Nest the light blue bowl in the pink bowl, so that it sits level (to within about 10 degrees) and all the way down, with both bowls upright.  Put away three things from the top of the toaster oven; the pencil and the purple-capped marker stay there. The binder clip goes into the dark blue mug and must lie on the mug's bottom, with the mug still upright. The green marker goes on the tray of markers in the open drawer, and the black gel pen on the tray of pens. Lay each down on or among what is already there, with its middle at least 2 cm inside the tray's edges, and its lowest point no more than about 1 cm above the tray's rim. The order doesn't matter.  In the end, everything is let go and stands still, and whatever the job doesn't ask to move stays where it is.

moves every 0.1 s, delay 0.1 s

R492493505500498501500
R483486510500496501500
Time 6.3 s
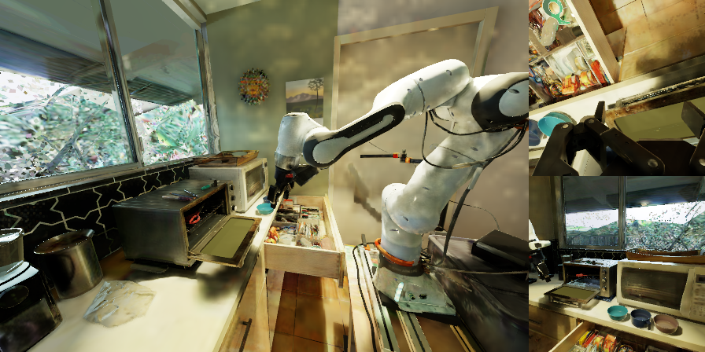C512 R510566412486596524436510424089e633480366

R470474519500494502500
R458465526499491503500
R450460532499490503500
R446459535499489503500
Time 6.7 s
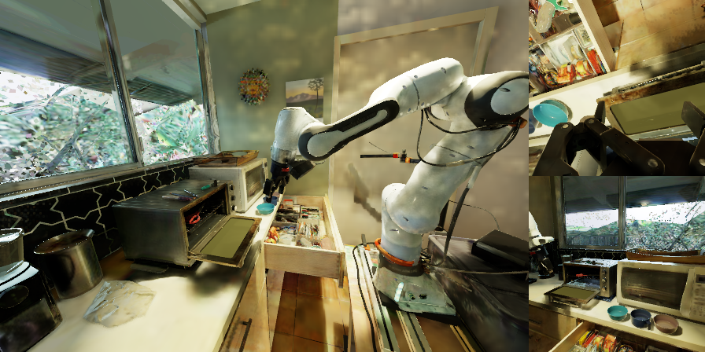C512 R502557416480595523441507420089e629479369

R443460536500489502500
R442460535500489502500
R441462534500488502500
R440462533499488502500
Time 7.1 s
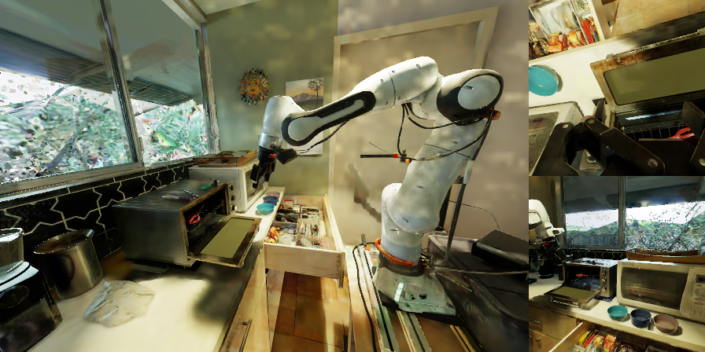C512 R487546425473594521449505414089e619477375

R444467529499489501500
R447471524498490501500
R453476519497491500500
R455477517497491500500
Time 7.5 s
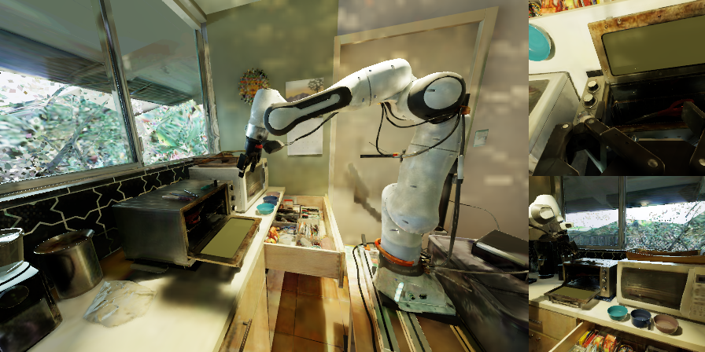C512 R473537433468593519457504410089e607476382

R455477517497491500500
R456478516498491501500
R454479516498491501500
R453481516498491501500
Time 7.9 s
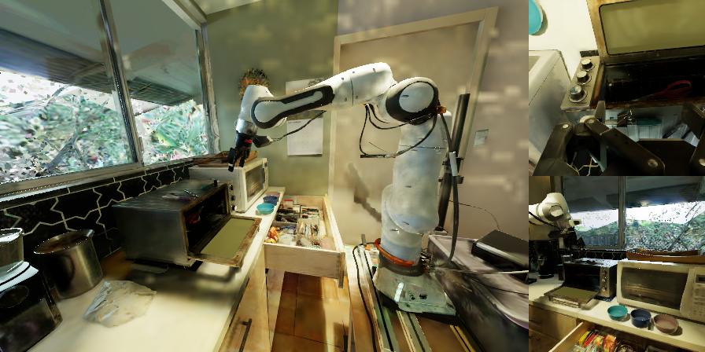C512 R461532438465592516464503407089e597478387

R455482515498492500500
R467486512498494500500
R470488510498494500500
R474489508498494500500
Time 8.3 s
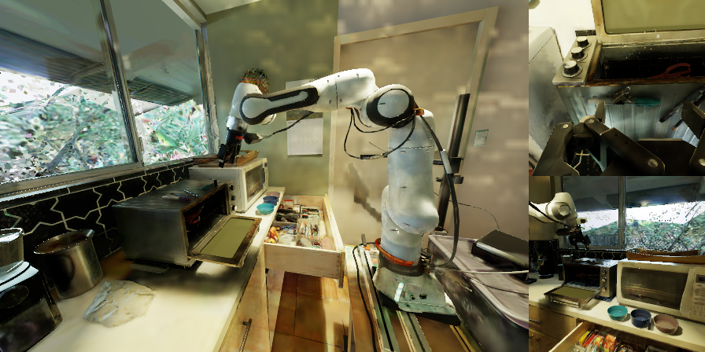C512 R451529442463592514469502405089e588480391

R476488507498495500500
R479489507498495500500
R481491506498496500500
R484492504498496500500
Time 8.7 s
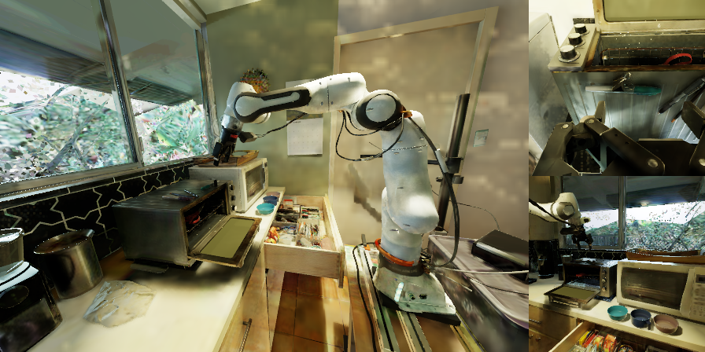C512 R445527444462591513472502404089e583483394

R486493504498496500500
R487493503498496500500
R488493503498496500500
R488493503498496499500
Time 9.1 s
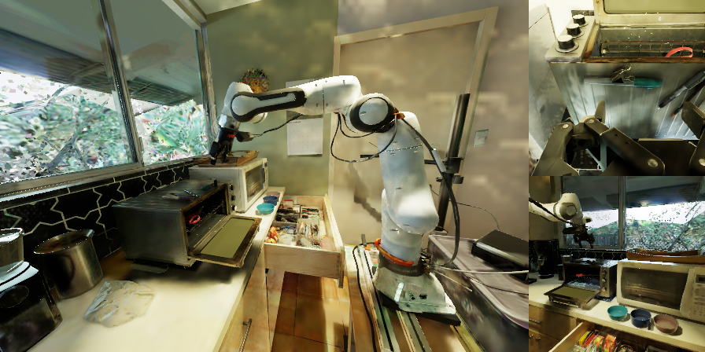C512 R442526445461591512474502403089e580484395

R490493502498497499500
R492494501498497499500
R494495500498498500500
R496496499
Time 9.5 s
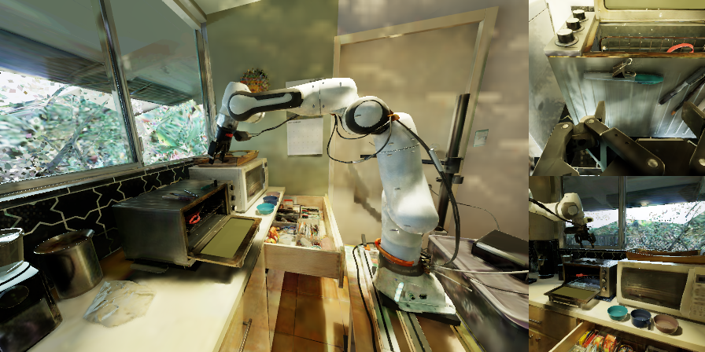C512 R440525446461591512475501403089e577485396

R498496499
R498495499
R499496499
R499497500
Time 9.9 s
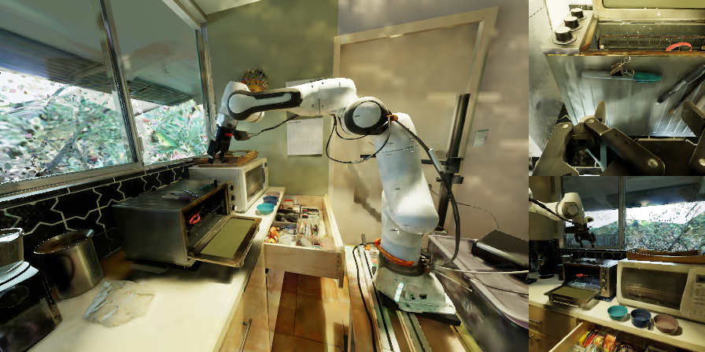C512 R439525445460591510476500403089e577486397

hold
hold
R500501502
hold
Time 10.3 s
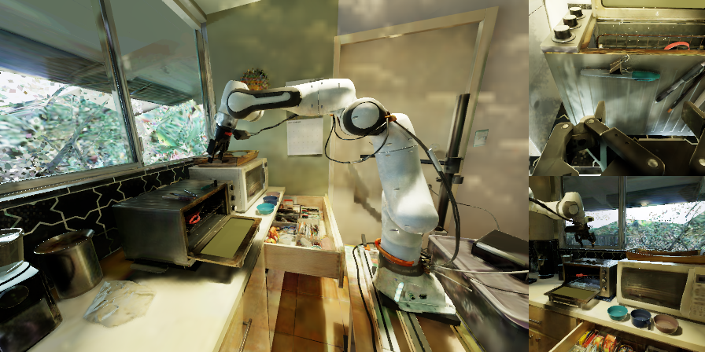C512 R439524445461591509477500403089e576486397

hold
hold
hold
hold
R501503502498507500460
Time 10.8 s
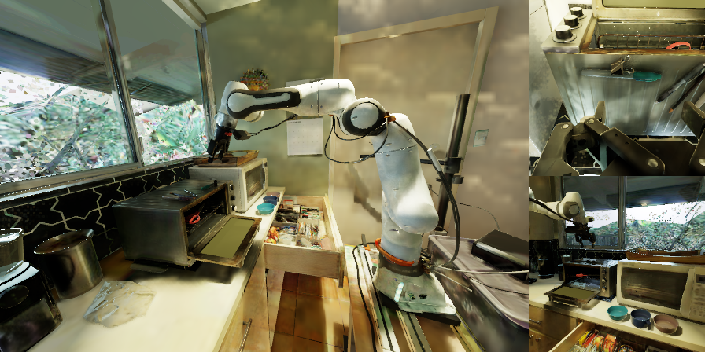C512 R439524445461591509476500403089e576486397

R500505504497515500460
R500508507495522500460
R500510509495526499460
R500511511495528499461
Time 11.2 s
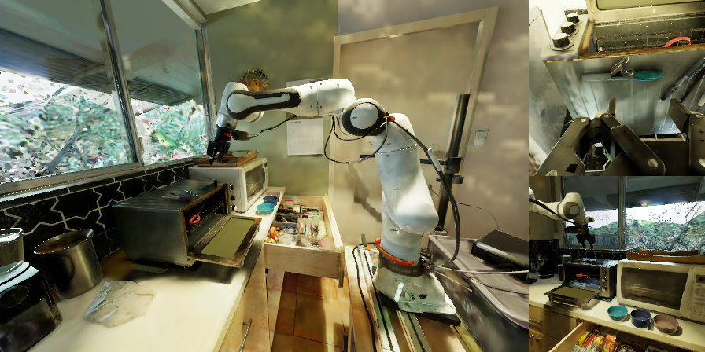C512 R439526446462592510462494408055e575487398

R499511512496528499471
R498510512496528499481
R498510512497529499491
R498509512497529499500
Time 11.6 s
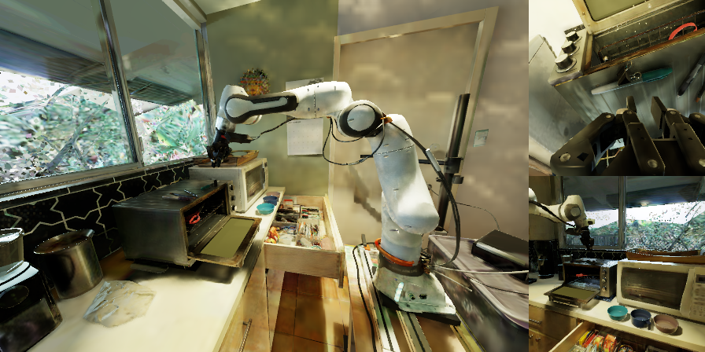C512 R439529449465593513440489421026e573488398

R498509512497529499500
R498509511496529499500
R497509512496529499500
R497508512497529499500
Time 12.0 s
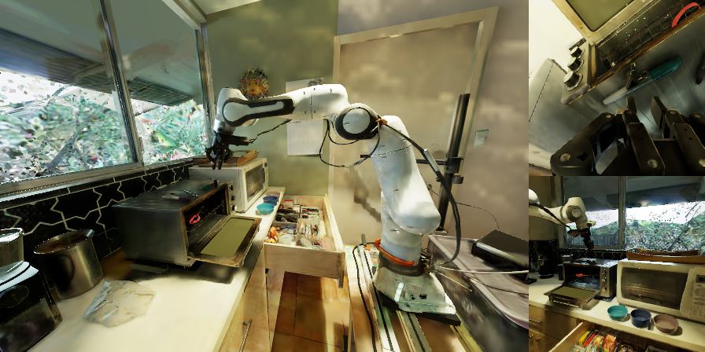C512 R439532451470594516421485441026e570490399

R496508513497529499500
R496508512497529499500
R496508512497529500500
R496508512498529500500
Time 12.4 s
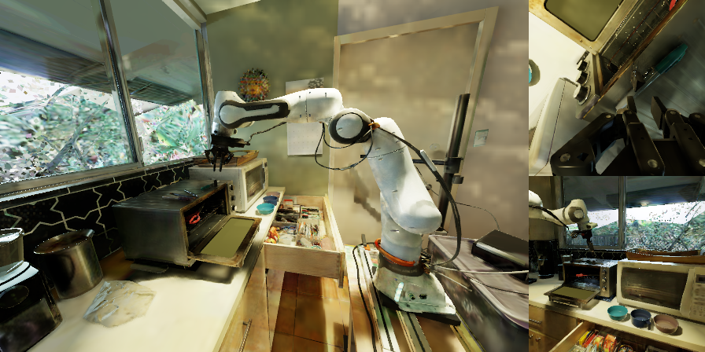C512 R439535453475595516409483461026e567493400

R497508512498529499500
R497508512498529499500
R496507512498528499500
R496505510499521499500
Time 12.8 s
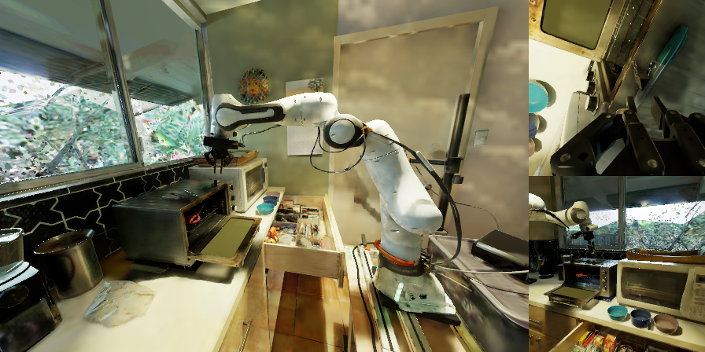C512 R439538456481597517402482491026e562497401

R495504509499520500500
R496504508499520500500
R496504507499520500500
R496504507499520500500
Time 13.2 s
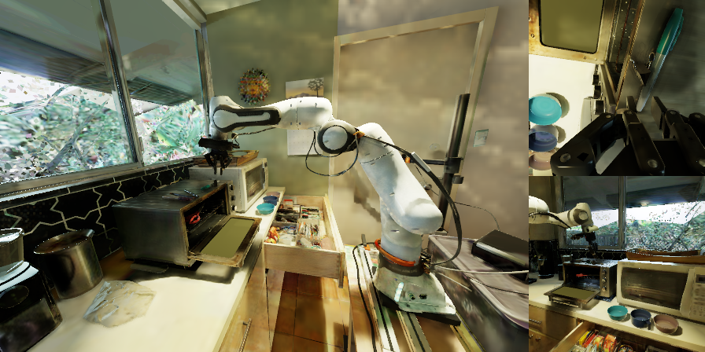C512 R439540459484597517402483508026e558500403

R495505506498521500500
R495504504499517500500
R494502503500512500500
R495500501501508501500
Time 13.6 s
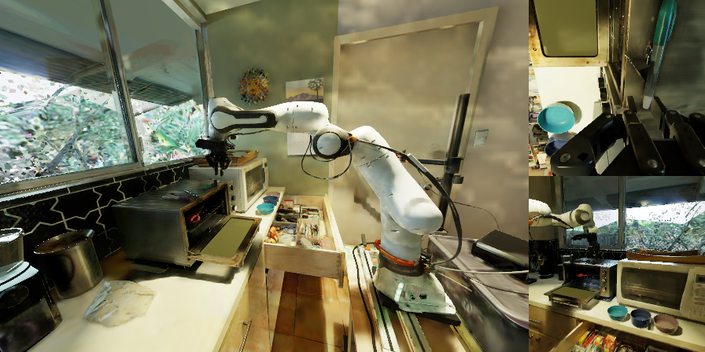C512 R439542461487598517404484523026e555504404

R495498500501505501500
R497498499501504501500
R498498499501504500500
R498499498501503500500
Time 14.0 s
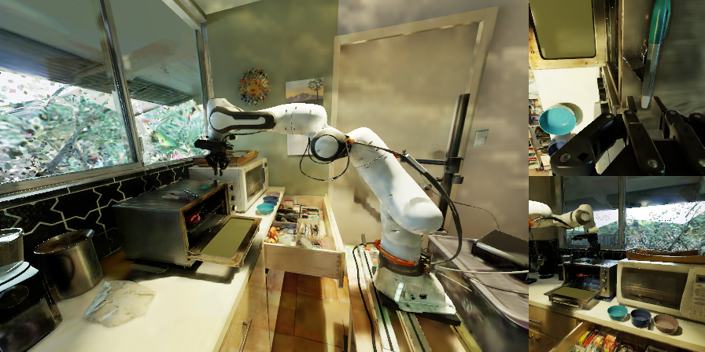C512 R438541461487598517405483526026e554506404

R498500499
hold
hold
R501500502
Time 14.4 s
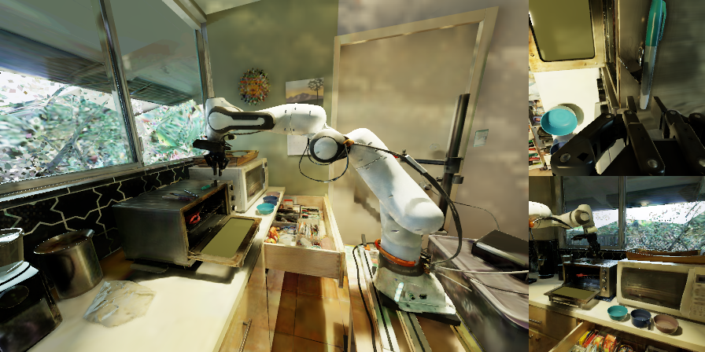C512 R438541460488598518405483527026e553506404

hold
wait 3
R494508502
R489515504499501500500
R488516504
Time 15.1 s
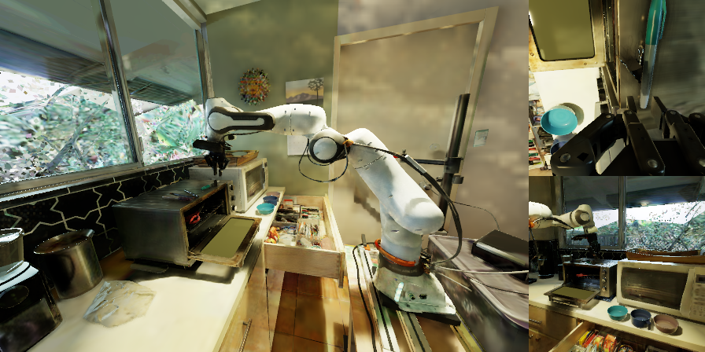C512 R437542460488598518405483527026e552508404

R488519506
R490517506
R492514505
R493510505
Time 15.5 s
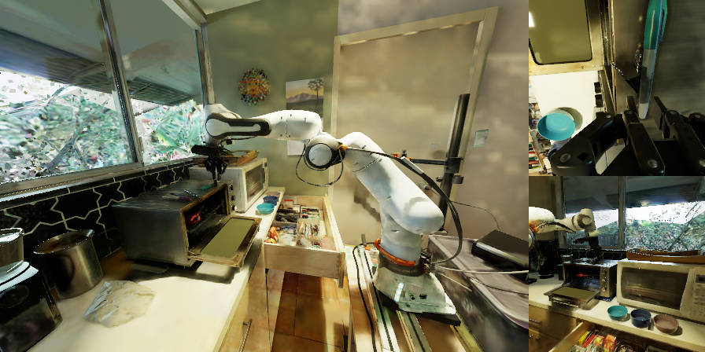C512 R435548461490598517405485528026e550511405

R493508504
R493507505
R492508505
R493507504
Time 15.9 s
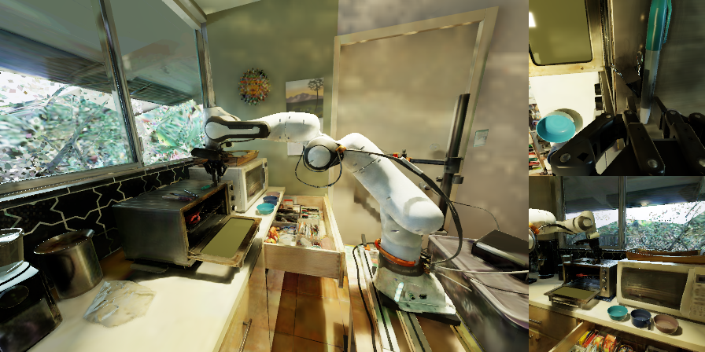C512 R435551462490598517405485528026e549512406

R494507504
R494508504
R495507503
R496505502
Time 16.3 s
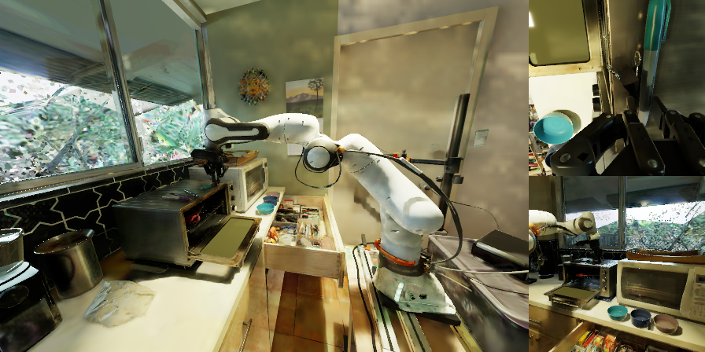C512 R434552463490598517405485528026e549513406

R497504502
R497502502
R497502502
R497502501
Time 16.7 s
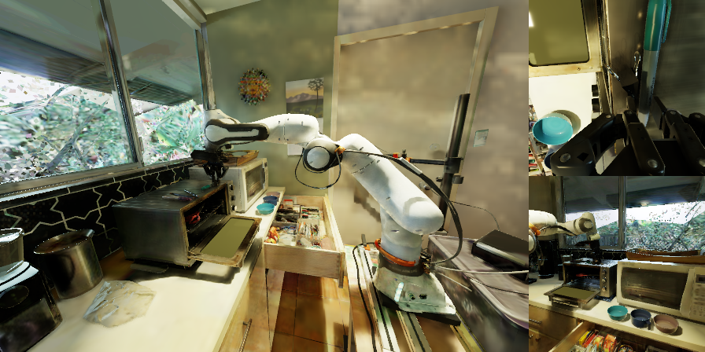C512 R433553463489598518405484528026e549513406

R498502501
hold
R501502499
R502502498
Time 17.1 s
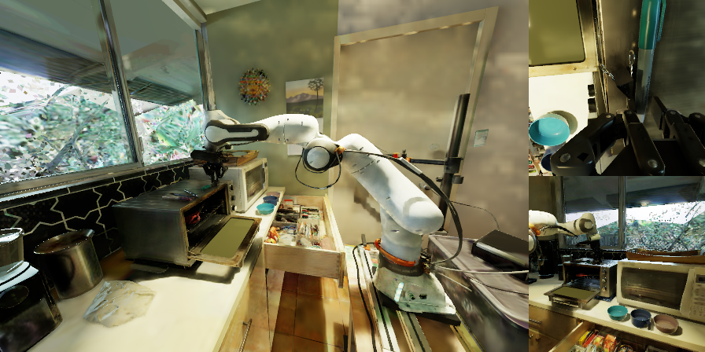C512 R432553464488598518406483528026e549513406

R502502498
R502502498
R502502498
R502502498
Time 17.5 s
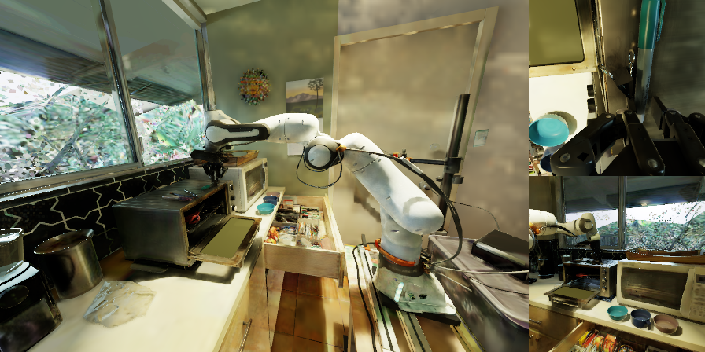C512 R432553464487597518406482528026e550512406

R502502498
R502502499
R501502499
R501502499
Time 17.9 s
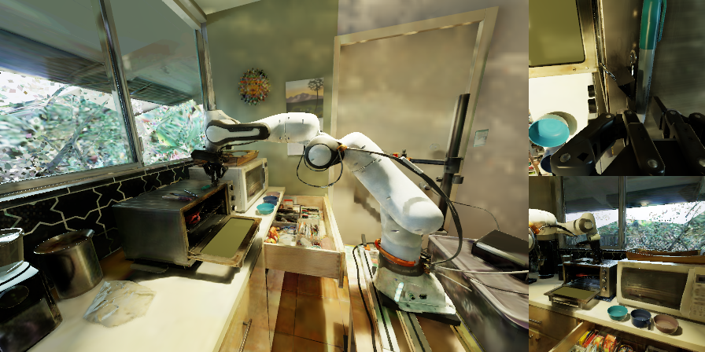C512 R433553463487598518406482528026e550511406

R501502499
R501502499500500499474
R501502499500500499474
R501501499500500499477
R500500501501500500486
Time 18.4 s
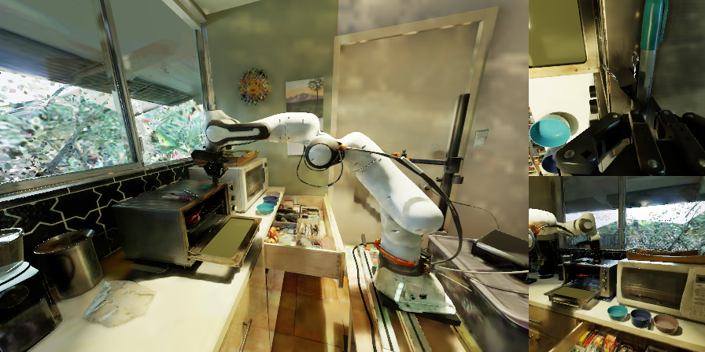C512 R433553463488598517406483528015e550511406

R500500501501500500486
R500500501501500500486
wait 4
R500493501501500501490
R499485501502500503490
R499474501502500505490
